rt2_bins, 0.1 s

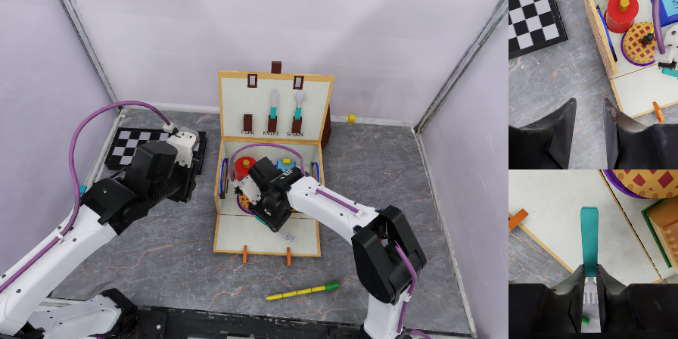R 275 -49 71, 12 20 -97, 84 -54 -1, 14. L 295 173 243, 75 -20 -63, -28 -96 -3, 30. Camera -83 -12 884, 55 3 -83, 8 -100 2

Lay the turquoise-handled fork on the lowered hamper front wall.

0 128 129 125 128 128 129 255 122 135 127 128 133 127 167
